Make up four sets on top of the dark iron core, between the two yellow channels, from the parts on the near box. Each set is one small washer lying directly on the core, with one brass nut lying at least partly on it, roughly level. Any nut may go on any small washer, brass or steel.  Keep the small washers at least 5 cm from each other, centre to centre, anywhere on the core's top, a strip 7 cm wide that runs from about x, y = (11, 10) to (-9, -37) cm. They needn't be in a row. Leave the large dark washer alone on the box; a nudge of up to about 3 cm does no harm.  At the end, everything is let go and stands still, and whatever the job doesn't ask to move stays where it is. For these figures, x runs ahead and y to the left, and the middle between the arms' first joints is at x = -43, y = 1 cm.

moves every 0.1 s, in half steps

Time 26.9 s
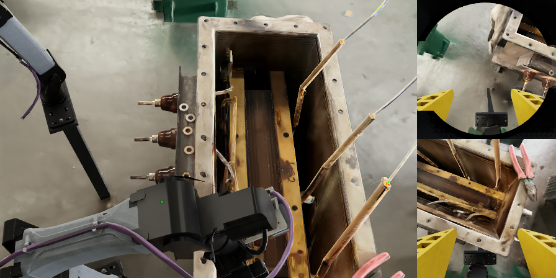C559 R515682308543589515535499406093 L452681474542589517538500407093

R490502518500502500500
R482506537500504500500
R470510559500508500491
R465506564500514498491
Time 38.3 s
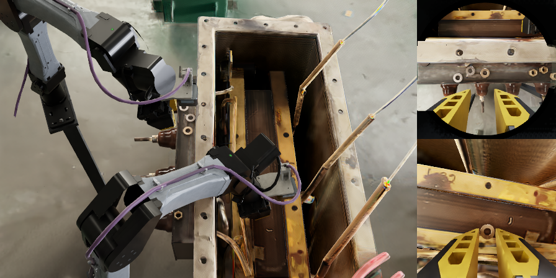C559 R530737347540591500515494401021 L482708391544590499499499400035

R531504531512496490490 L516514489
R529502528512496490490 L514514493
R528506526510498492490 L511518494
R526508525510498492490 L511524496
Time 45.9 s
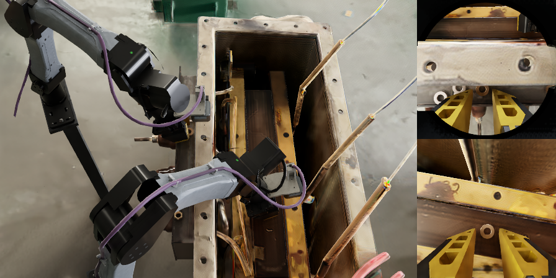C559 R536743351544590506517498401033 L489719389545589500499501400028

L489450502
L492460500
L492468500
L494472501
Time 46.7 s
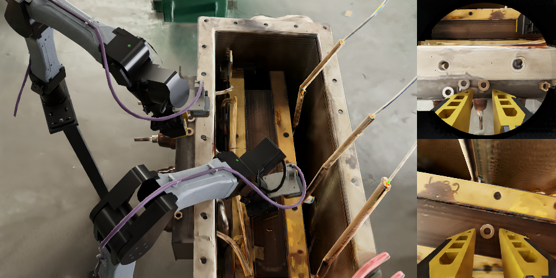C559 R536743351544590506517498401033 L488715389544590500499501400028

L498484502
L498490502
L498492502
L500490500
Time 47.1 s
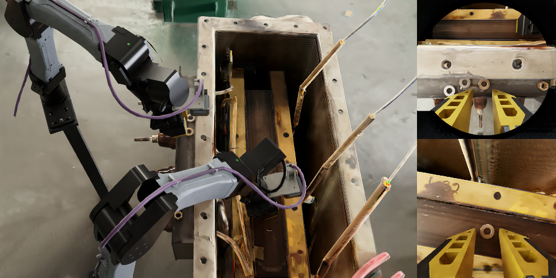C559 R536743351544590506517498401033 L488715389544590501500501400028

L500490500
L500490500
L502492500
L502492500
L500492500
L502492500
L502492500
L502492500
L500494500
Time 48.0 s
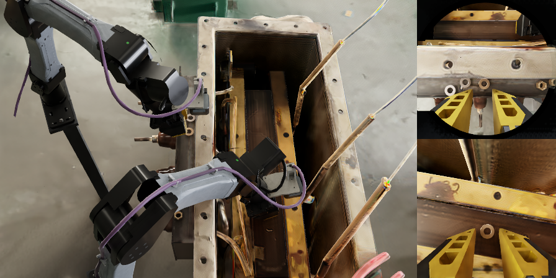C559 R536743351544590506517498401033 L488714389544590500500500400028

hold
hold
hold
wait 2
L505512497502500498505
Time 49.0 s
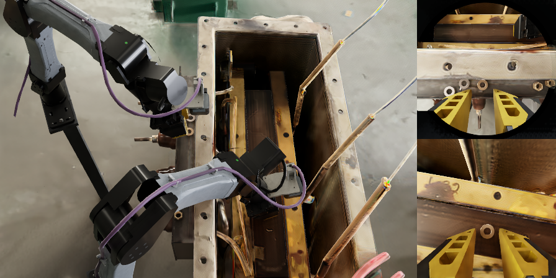C559 R536743351544590506517498401033 L488713388547588500500500400032

L508542500
L508540500
L507542504
L509542506
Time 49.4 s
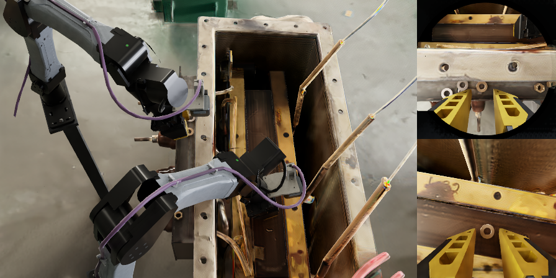C559 R536743351544590506517498401033 L489715388547588499500499400032

L507540507
L507534505
L507530504
L505530503
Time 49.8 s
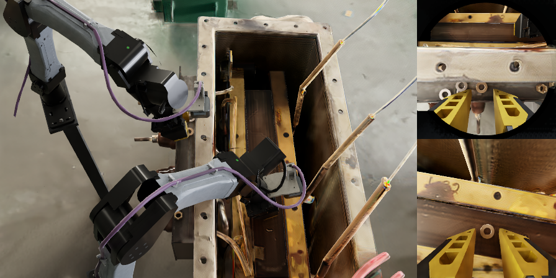C559 R536743351544590506517498401033 L489716388547588499500499400032

L505530505
L505530505
L503528505
L505522503
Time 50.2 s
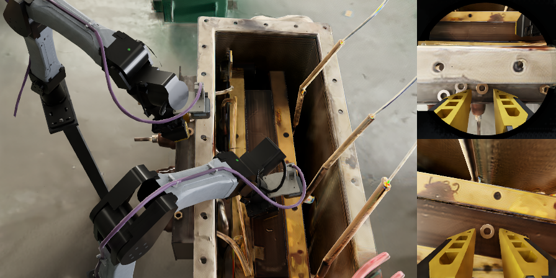C559 R536743351544590506517498401033 L489717389547588499500500400032

L504518501
L502514500
L500510500
L498506500
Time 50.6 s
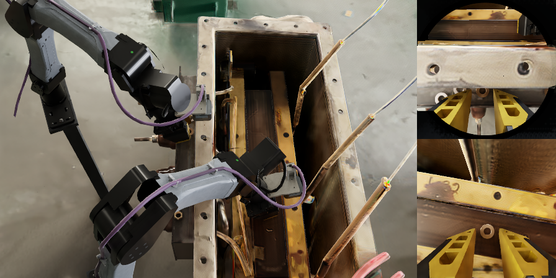C559 R536743351544590506517498401033 L490719389546589500500500400032

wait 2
L498506500
L498510500
L498512500
L500510498
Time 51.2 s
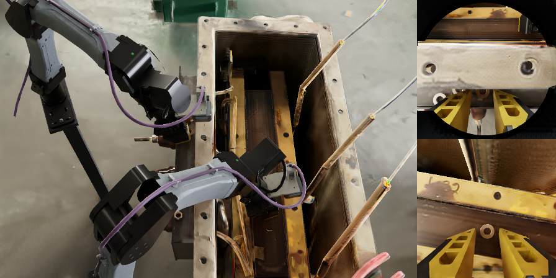C559 R536743351544590506517498401033 L490720389546589500500500400032

L500508498
L498508500
L496508501
L496508501
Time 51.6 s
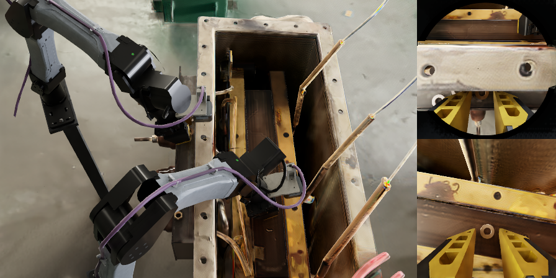C559 R536743351544590506517498401033 L490720389547588500500500400032

L496508501
L496508501
L494508501
L494508501
L494508501501502504467
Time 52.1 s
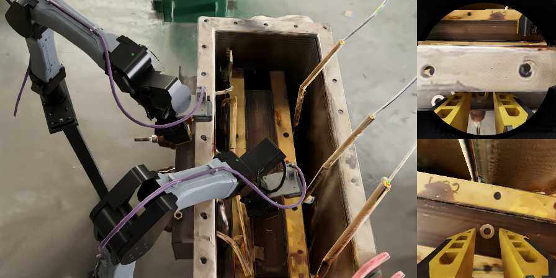C559 R536743351544590506517498401033 L490720389547588500500500400027

L494508501501502504467
L493506503501502504479
L494506501501502504479
L494506501501500504479
L494506501
L494506501
L494506501
L494506501
L494506501
L494506501
L494506501
L494506501
R496482499 L487492502
R492466498 L481476502
R482438497 L473446501
R476412495 L469414502
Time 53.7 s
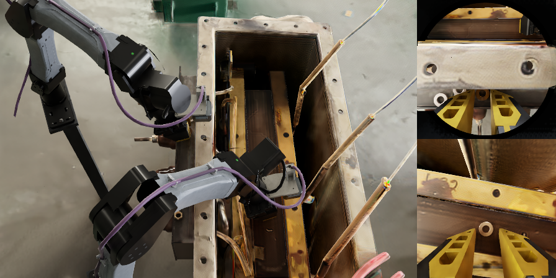C559 R534742350542590504517497401033 L489719389545589501500502400021

R468378496503498496500 L475382501
R464360497503498495500 L485362495496502497490
R452368495500496498500 L499382496496504497490
R445384491498496502500 L509418498498506500490
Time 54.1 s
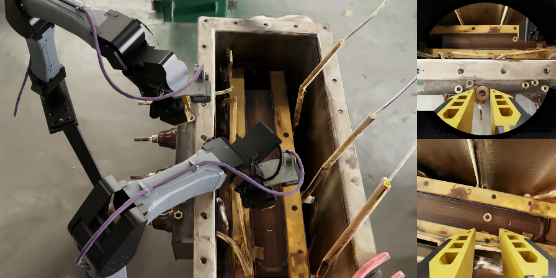C559 R531724351545589508519499402033 L490701389548588499499500400021

R446408485495496503500 L510458500501506504490
R438416482495498503500 L527476499503510505490
R434414483497498504500 L545474499500512500490
R440418484498498502500 L547470497499512496490
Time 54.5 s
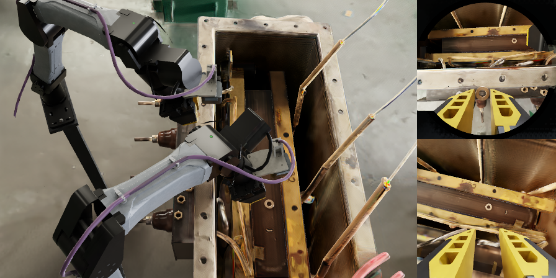C559 R524714351543590509522499403033 L496701388545589499496502400021

R436416483498498500500 L556476497497514493490
R429420480498498500500 L563482492497518493490
R441438480 L549480491495514493490
R441442480 L553486492495514493490
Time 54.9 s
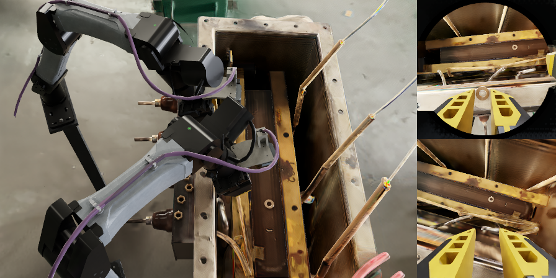C559 R516706350542590510526499403033 L505704389545589498491502400021

R437446477498502498500 L557488489496516491490
R425448479498500498500 L574492484494518487490
R419446478499500496500 L580506487494520487490
R418454473499500496500 L580514487494522487490
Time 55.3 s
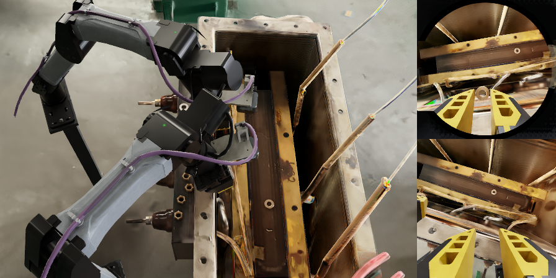C559 R507702350542590512529499404033 L513709389545589496485503401021

R418466472 L583514484491522484490
R419480468496502499500 L579514481491522482490
R419492466494502499500 L575516480489522482490
R422506462492502500500 L570522477489522482490
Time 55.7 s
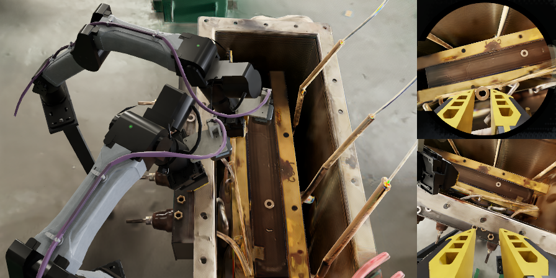C559 R494698350543589516533501405033 L523720389543590493477503403021

R426512463492504498500 L568526477489520482490
R440524464494504499500 L562530476489518482490
R454530464495506497500 L556536476491514484490
R474522468496508497500 L543524478493512486490
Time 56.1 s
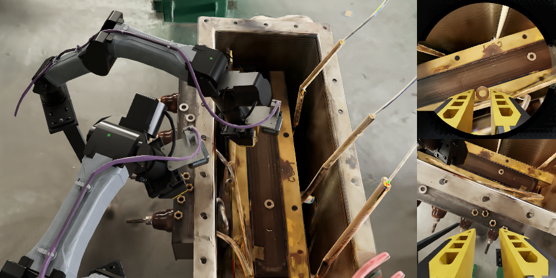C559 R484702348541590514535499406033 L529729388544589488470502405021

R488520477499506496500 L539520479492508488490
R497518483501506494500 L534512480492506488490
R499518485501504494500 L532510482492504488490
R502512492504504493500 L530512483494504489490
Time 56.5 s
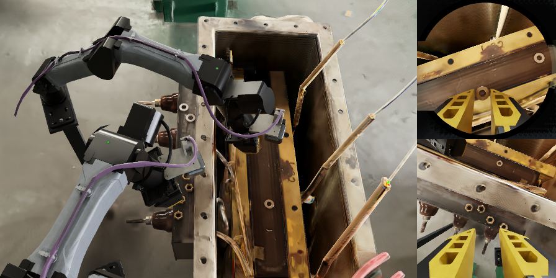C559 R481708345540591511534496406033 L532736387545588486468502405021

R503502496505502493500 L525504487494504489490
R505500497506502491500 L525500487494504489490
R507500497505502493500 L523496486494504489490
R507502497504502493500 L525494487492502488490
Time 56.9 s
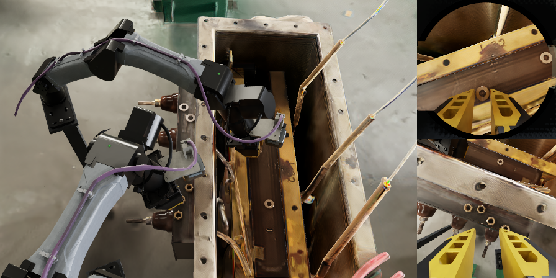C559 R481711345540591512534497406033 L533740387545588486467502406021

R507502495504502493500 L523498486494502491490
R507502495504502493500 L523500486494502491490
R507500493504502493500 L523498486493502493490
R507494495504502493500 L521488488494502491490
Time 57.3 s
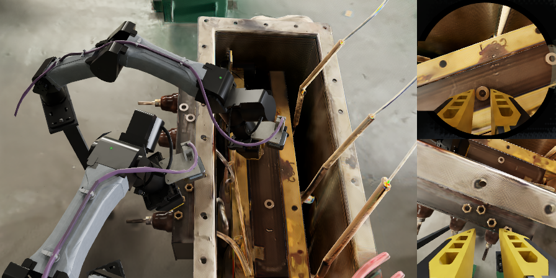C559 R482713345540591512534497406033 L535742387546588486467502405021

R507490495504502493500 L517486487493502493490
R507488495504500493500 L515484487493502493490
R505488493501500494500 L515484487493502493490
R504490493501500494500 L515484487493502493490
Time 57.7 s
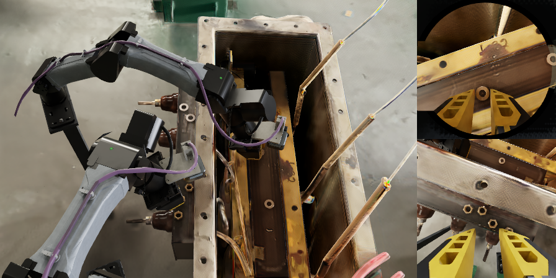C559 R482713346541590513534498406033 L535743387546588486467502405021

R504490491501500494500 L515484487493502493490
R504490493 L514484489495502493490
R504494493 L512482492495502493490
R503498496 L509482494497502495490
